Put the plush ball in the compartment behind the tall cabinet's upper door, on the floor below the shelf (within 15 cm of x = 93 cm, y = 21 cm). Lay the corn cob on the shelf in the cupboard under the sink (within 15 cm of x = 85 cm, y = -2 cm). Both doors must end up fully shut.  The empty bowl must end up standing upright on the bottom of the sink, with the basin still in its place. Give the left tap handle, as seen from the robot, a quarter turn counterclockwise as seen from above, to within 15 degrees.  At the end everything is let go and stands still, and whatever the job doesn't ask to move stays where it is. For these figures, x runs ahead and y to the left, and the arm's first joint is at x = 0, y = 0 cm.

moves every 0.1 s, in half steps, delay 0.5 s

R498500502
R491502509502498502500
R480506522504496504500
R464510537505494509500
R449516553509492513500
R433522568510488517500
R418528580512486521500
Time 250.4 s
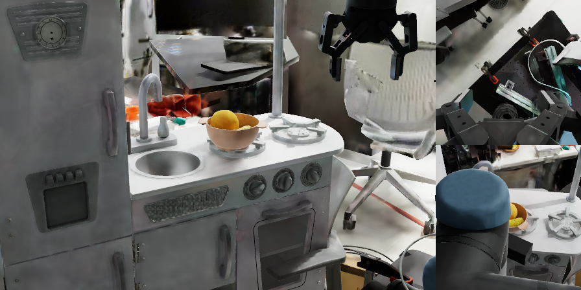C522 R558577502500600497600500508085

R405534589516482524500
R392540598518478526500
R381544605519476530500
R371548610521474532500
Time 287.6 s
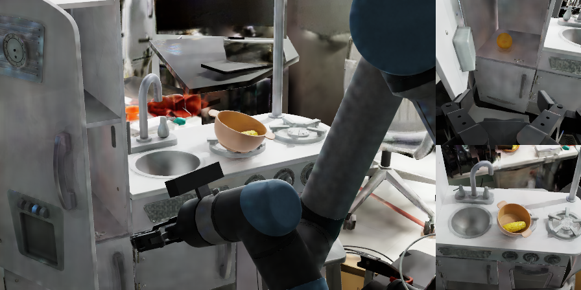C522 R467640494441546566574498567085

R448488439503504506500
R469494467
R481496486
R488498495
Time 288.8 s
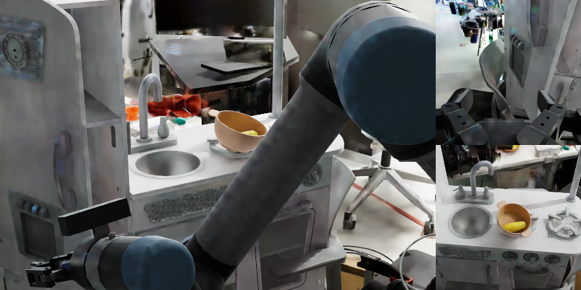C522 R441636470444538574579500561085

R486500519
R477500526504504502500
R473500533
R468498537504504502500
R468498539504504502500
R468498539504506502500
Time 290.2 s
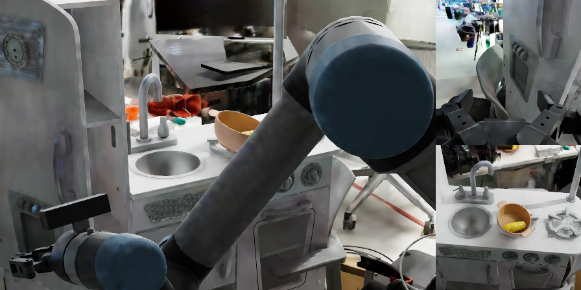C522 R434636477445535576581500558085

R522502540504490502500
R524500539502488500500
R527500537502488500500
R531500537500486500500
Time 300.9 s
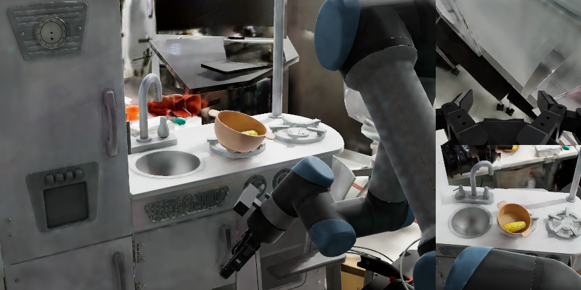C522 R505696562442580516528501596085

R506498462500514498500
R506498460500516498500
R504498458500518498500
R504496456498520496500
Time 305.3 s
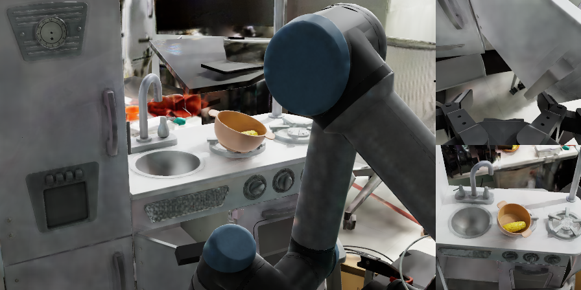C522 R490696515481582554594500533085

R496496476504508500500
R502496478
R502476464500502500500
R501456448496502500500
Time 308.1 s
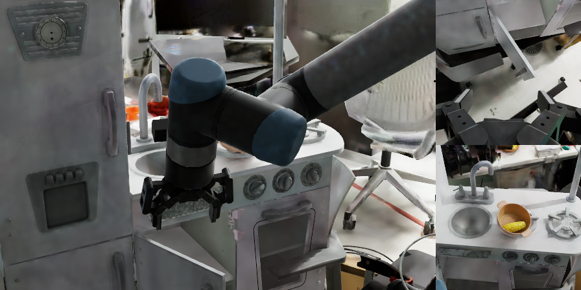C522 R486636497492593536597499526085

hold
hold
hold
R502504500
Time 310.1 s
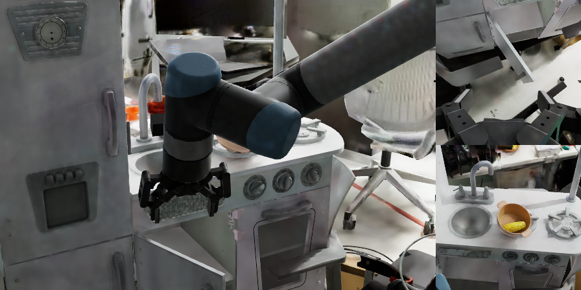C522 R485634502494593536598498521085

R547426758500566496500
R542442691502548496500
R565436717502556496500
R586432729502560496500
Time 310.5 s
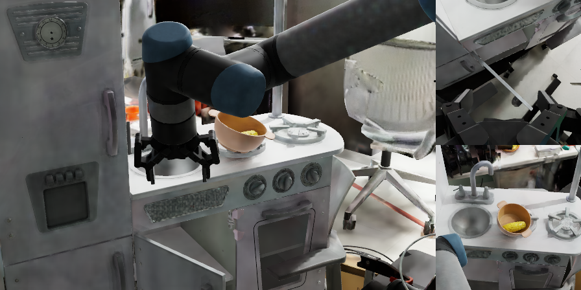C522 R483627532506594535600495495085

R574442686502550496500
R588442685500550496500
R587448663500546496500
R575456634502538498500
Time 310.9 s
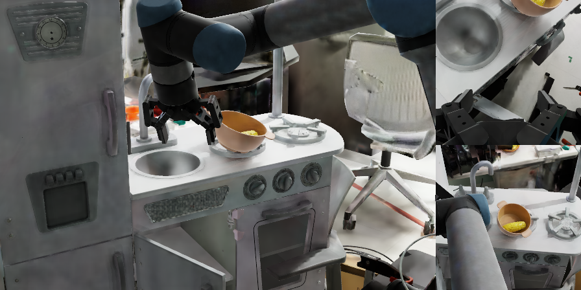C522 R488620559517593532595493470085

R557466596502528498500
R536474562502516500500
R519482536502510500500
R508486521
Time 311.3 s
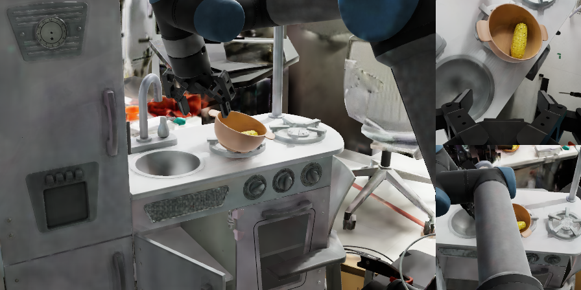C522 R498614582526593527586491451085

R503488514
R501488510
R501490508
R499492506
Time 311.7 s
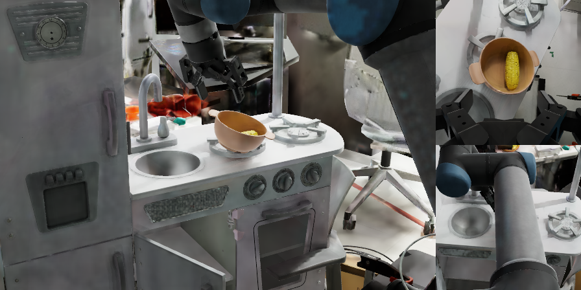C522 R504612592529593524580490442085

R500496504
hold
hold
hold
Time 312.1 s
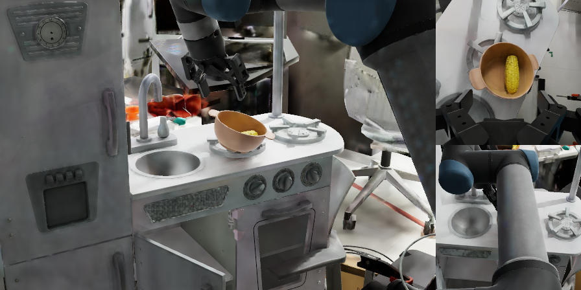C522 R505611593530592524580490441085

hold
R506510501495500506487
R514520505493500509487
R519528508488500515487
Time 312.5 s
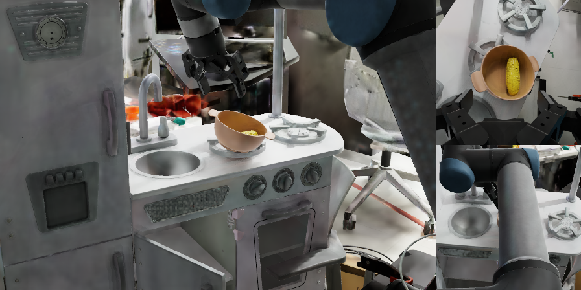C522 R505610594529592524580491440085

R525534508486500517490
R522528504489500513500
R524530504488500515486
R526532505488500515486
R528534505486500517486
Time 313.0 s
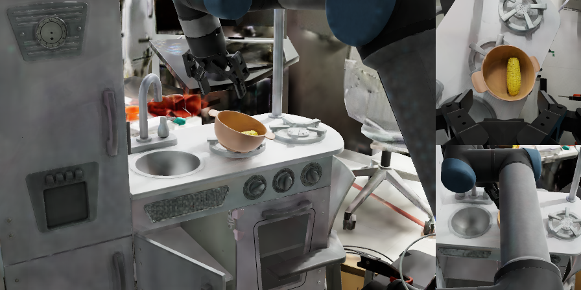C522 R506611595527593523580492440075

R529536507486502519490
R524528504488502515500
R524530504488502515486
R524530504487500515486
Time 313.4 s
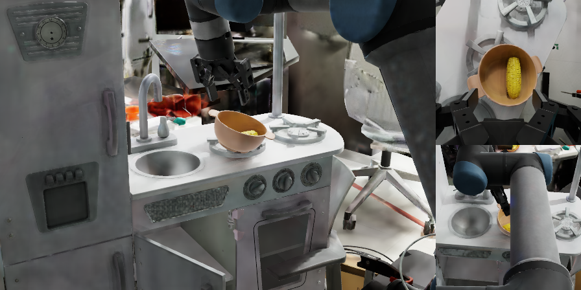C522 R508615596521596519580494441072

R526534505486500517486
R528536505484500519490
R522528502488500515500
R518532500491500511500
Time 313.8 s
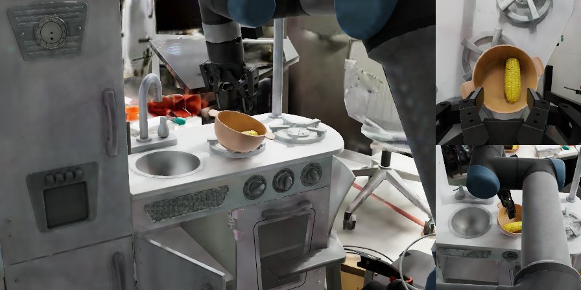C522 R511618598515598514580496440058

R512536499495500506500
R508542497
R506548497
R504554496
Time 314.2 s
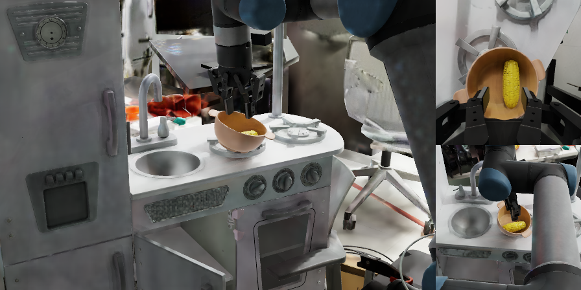C522 R514622599508599508580499440044

R504556496
R504558496
R505552494
R505542494
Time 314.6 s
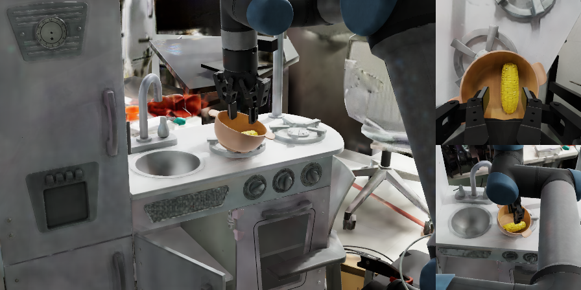C522 R515625600505600507580500440044

R505530492
R503522492496500500460
R503516492496500500460
R503514492496500500460
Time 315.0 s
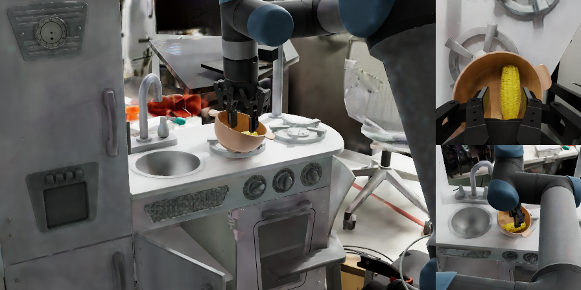C522 R515631600505600507580500440044

R503512492
R503510494498500500468
R503508494498500500471
R503508494498500500471
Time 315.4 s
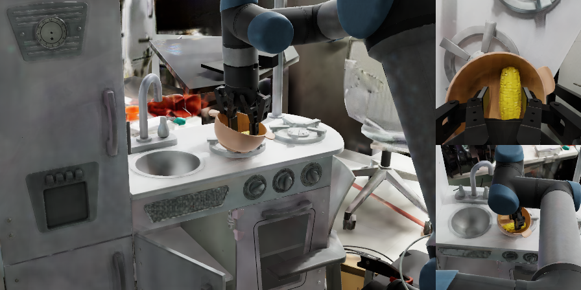C522 R516633600505600507580500440044

R503506494498500500471
R503506494
R503506494
R503506494
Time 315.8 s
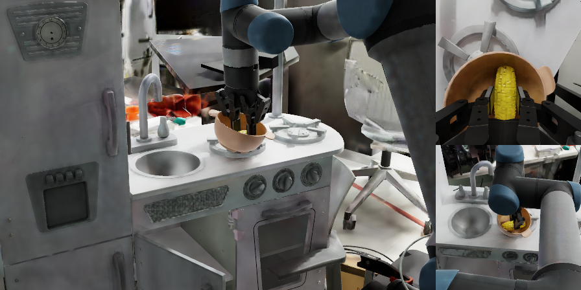C522 R516634600505600507580500440029

R503506494
R501482494
R500458496
R500436498
R498412502
R498394504
R498380504
R498372504
R498368504
R498394504
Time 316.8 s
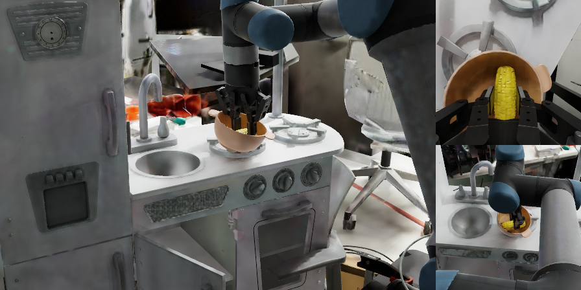C522 R516632599506600505580499440029

R498420504
R498446502
R498464502
R498474502
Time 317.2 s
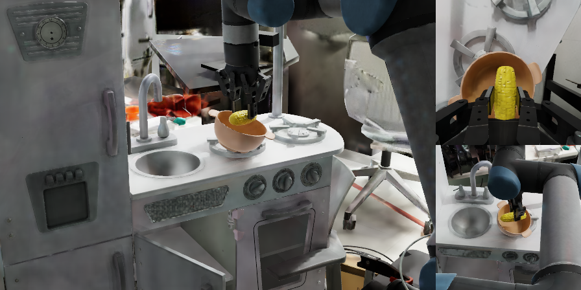C522 R516620600506600505580498440029

R498478502
R498482502
R498486502
R498492502
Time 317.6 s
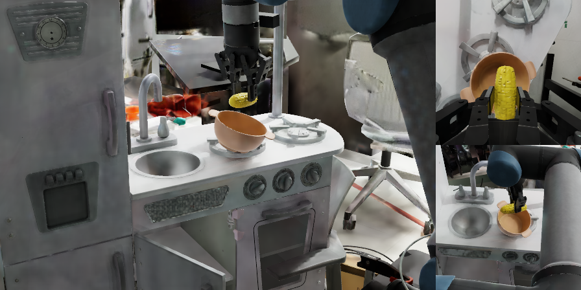C522 R516611600506600505580498440029

hold
hold
R500504500
R500506500
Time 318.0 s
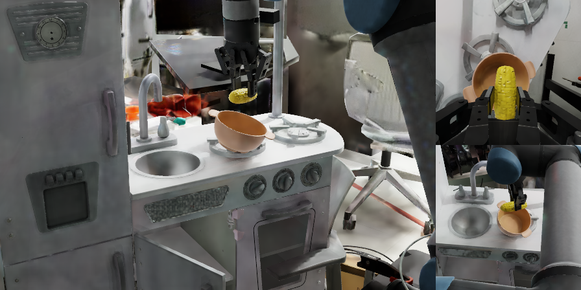C522 R516609600505600506580499440029

R500506498
R500506498
R500506500
R500506498
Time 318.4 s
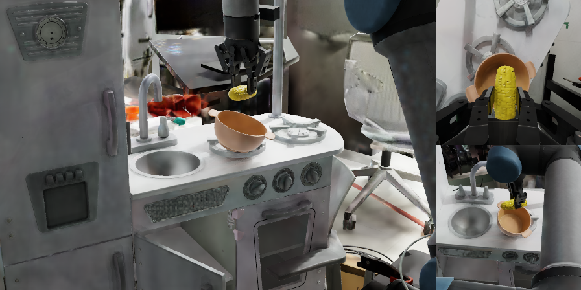C522 R515608600505600506580500440029

R500506498
R500506498
R500506498
R500506498
R500504498
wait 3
R498502496500498500490
R493506485504490500490
R485512468508478503490
R477516448514466505490
R469520425519452508490
R466524398525438508490
R466530374531428509490
R472534351535420507490
R480538331540416506490
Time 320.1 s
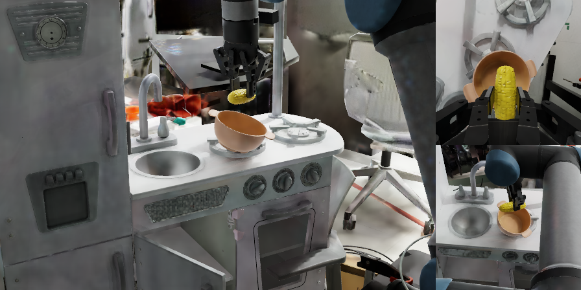C522 R514610598504600508583501444029

R490540318542416504490
R500540311542416504490
R512540310542420502490
R520536319540426502490
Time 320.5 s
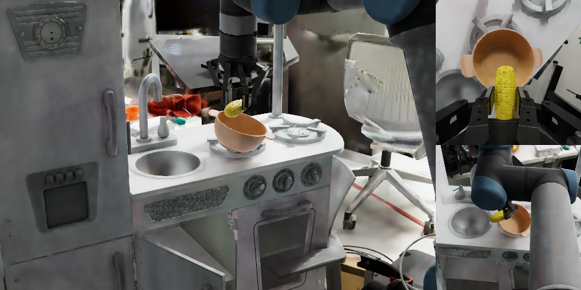C522 R511614588499599516593507464029

R526532336536436500490
R526526362532448499490
R522516396524462500490
R515508433516476500490
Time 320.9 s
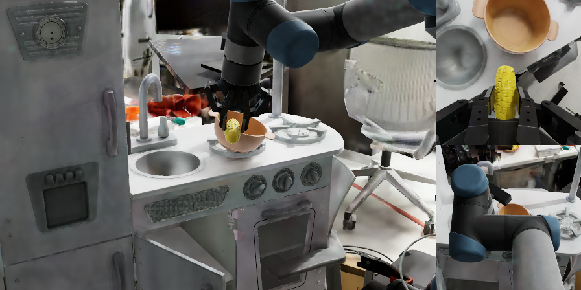C522 R509620564487594531599512504029

R510502461510486501490
R506498480506492501490
R503494492
R500494496
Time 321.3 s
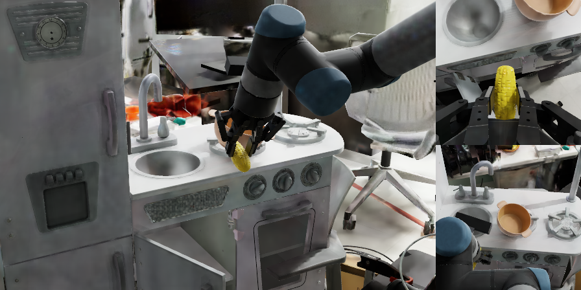C522 R512625545478589540595509531029

R500492500
R500492500
R500494500
hold
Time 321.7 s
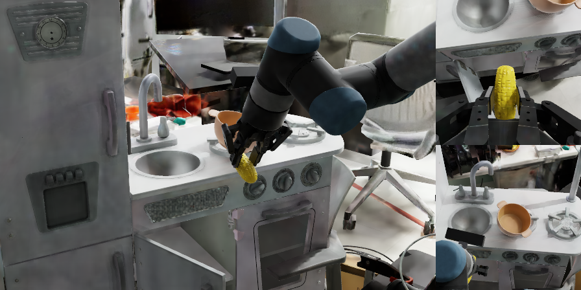C522 R513626540476588541593508536029

hold
hold
hold
R495510506
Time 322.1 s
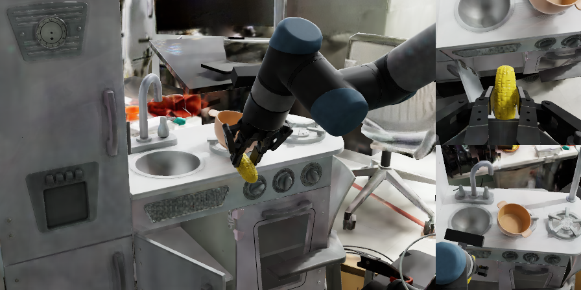C522 R513625540475587542592508537029

R482532518502496500490
R464566537504492498490
R445608553508488499490
R427650565512482499490
R419686570514478499490
R417712566516476500490
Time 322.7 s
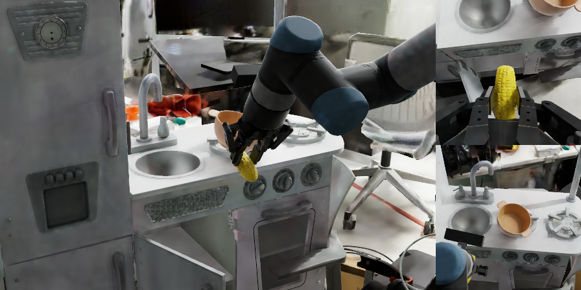C522 R513625540475587542592508537029

R424730555518476500490
R436732538518476498490
R451720523516478498490
R465690511514480499490
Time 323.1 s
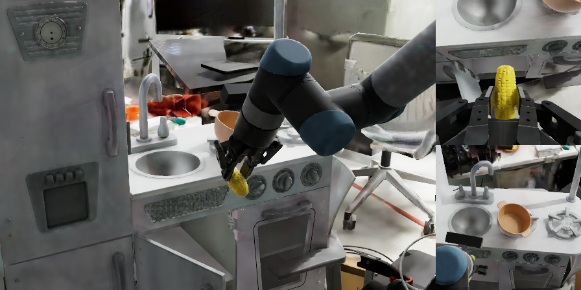C522 R508637545474586543591507542029

R478646504512486499490
R486596503508490501490
R490556503506494501490
R492528503
